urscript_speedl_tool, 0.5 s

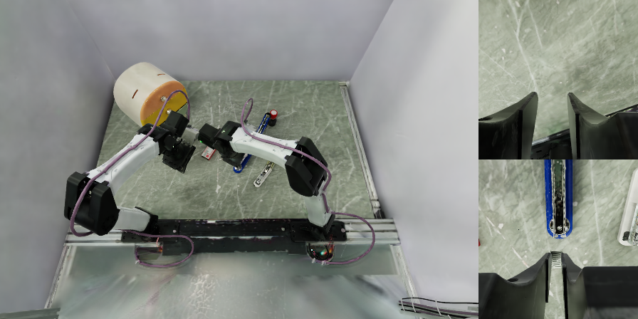R -4 849 436, 24 89 40, 86 0 -51, 12. L -211 836 401, 13 97 21, 87 -1 -49, 30. Camera 936, 1 89 46, 100 -1 0

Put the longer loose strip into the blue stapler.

speedl(in_tool([0.030, -0.001, 0.032, 0.03, 0.00, 0.02]), a=5) # right
rq_move(227) # right
speedl(in_tool([0.000, 0.000, 0.000, 0.00, 0.00, 0.00]), a=5) # left
rq_move(166) # left
